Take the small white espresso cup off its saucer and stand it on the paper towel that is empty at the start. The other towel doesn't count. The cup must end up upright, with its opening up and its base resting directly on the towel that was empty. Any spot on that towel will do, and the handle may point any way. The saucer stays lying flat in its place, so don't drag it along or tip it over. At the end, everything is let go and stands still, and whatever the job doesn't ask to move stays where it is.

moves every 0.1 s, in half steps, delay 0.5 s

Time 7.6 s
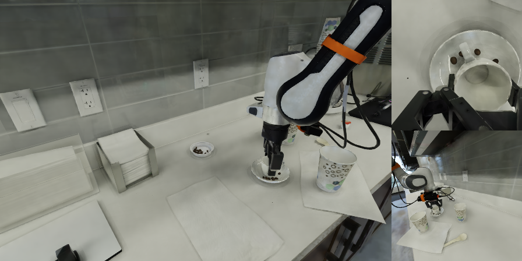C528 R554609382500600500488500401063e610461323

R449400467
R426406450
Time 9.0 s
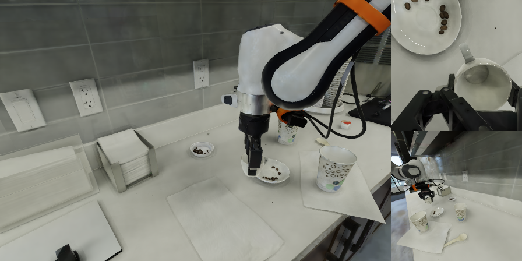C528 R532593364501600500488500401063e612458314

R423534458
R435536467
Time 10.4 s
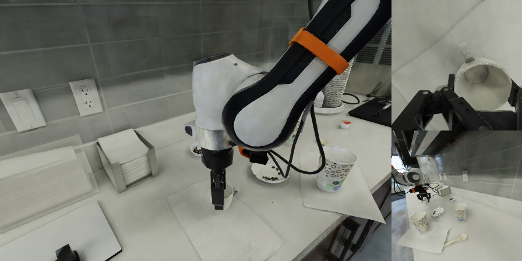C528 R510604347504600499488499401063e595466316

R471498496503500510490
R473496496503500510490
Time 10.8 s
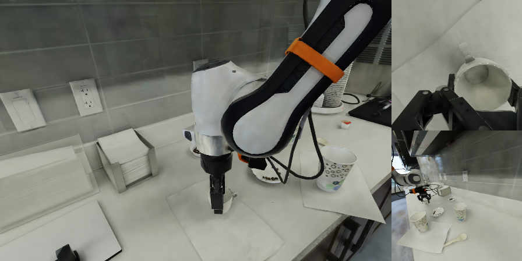C528 R509607347504600499488499401063e593467317

R488500498
R494502501
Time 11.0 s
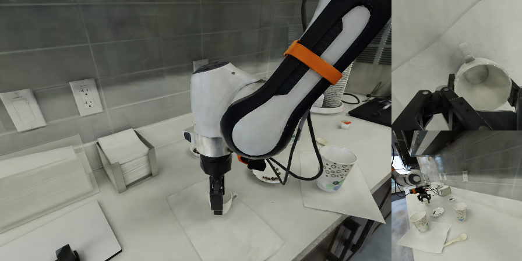C528 R509608347504600499488499401063e593467317

R499502504
hold
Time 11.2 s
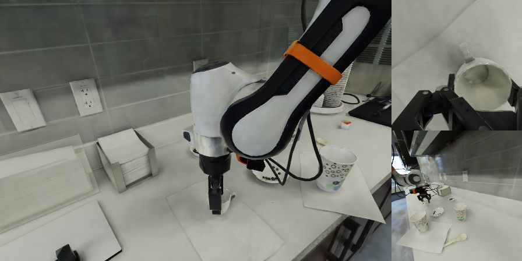C528 R508607347502600499488500401063e593467317

hold
hold
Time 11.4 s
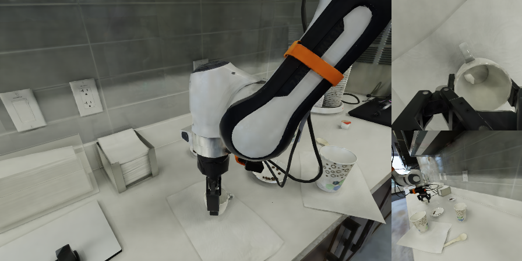C528 R506607346501600500489500401063e593468317

hold
hold
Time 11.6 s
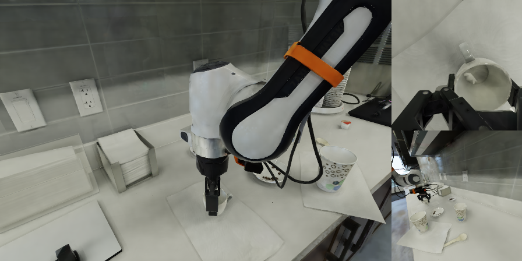C528 R506607346500600500489500401063e592468317

hold
hold
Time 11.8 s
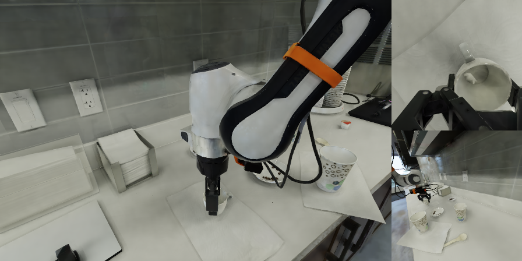C528 R506607346500600500489500401063e592468317

hold
hold
R502506500
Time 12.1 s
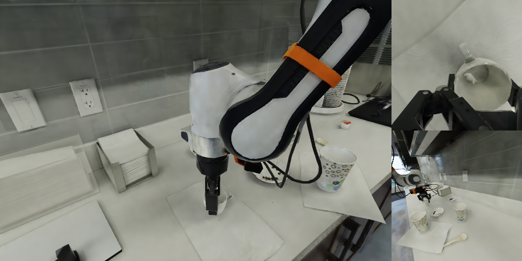C528 R506607347500600500489500401063e592468317

R502512500
R502516500
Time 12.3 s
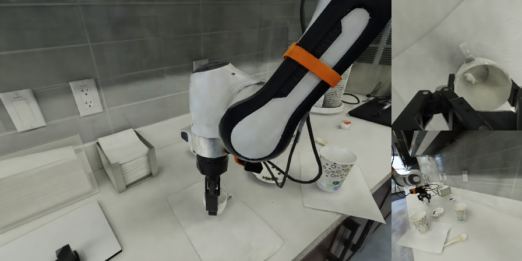C528 R506607346500600500489500401063e592468317

R500520500
R498522500
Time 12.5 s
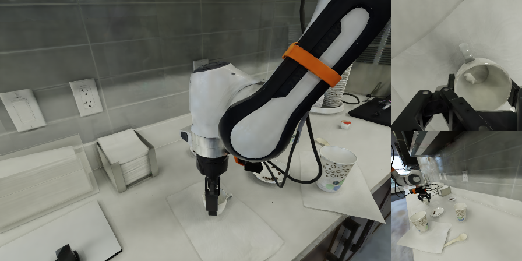C528 R506607346500600500489500401063e592468317

R498522502
R498522502
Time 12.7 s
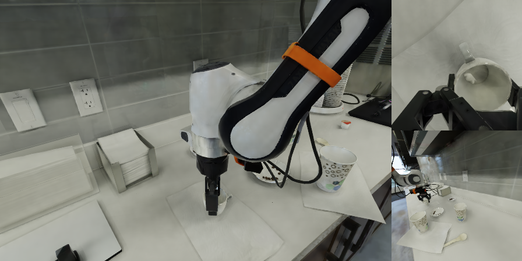C528 R506607346500600500489500401063e592468317

R498528502
R500500500
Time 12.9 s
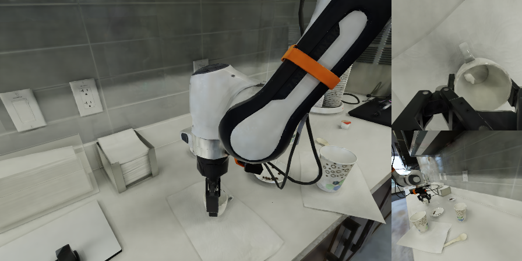C528 R506609346501600499489499401063e592468317

hold
R502498500
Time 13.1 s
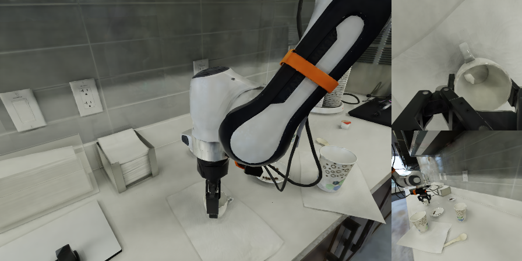C528 R506610346501600499489499401063e591469317

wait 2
R502500500500500500525
R502500500500500500525
R502498500500500500525
R502500500500500500519
R502500500500500500510
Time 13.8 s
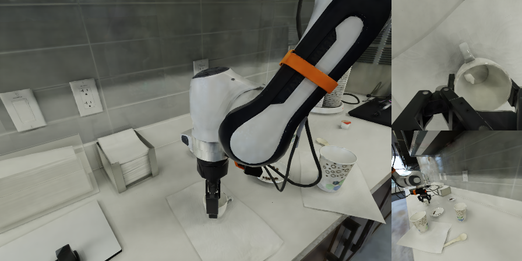C528 R506610346500600499489499401063e591469317

hold
hold
